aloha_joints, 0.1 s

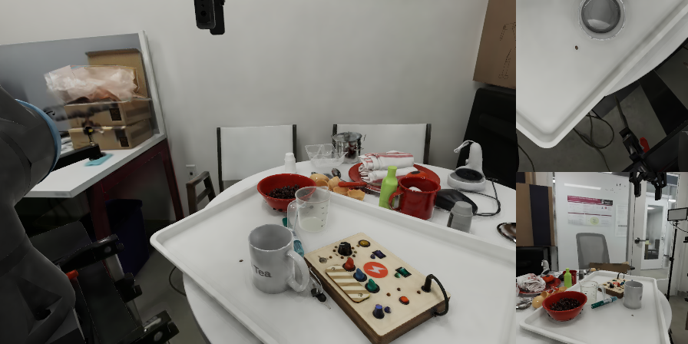R joints -204 -116 116 -88 -90 18, 325 0 443, -4 1 -100, -67 -74 2, 85. Camera 90 -358 406, 58 71 -39, 75 -66 -8
[-3.561, -2.020, 2.030, -1.537, -1.576, 0.313, 1.00]

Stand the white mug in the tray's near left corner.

[-3.559, -1.994, 2.050, -1.584, -1.577, 0.288, 1.00]
